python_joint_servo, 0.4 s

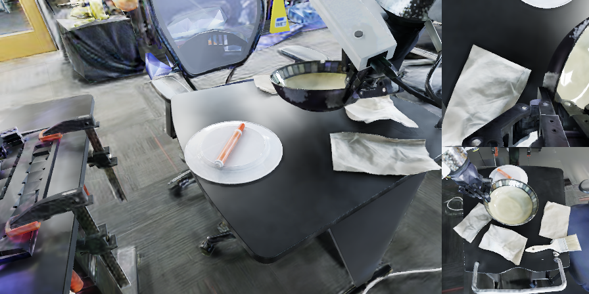R joints -10 40 -2 -98 30 131 -30, 654 -70 106, 2 35 -94, 6 93 35, 7. Camera 335 -415 350, 19 76 -63, 95 -30 -7
arm.servo_j([-0.179, 0.691, -0.035, -1.707, 0.517, 2.292, -0.528])
arm.gripper.move(0.007)

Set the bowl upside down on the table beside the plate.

arm.servo_j([-0.180, 0.695, -0.036, -1.705, 0.516, 2.282, -0.529])
arm.gripper.move(0.000)
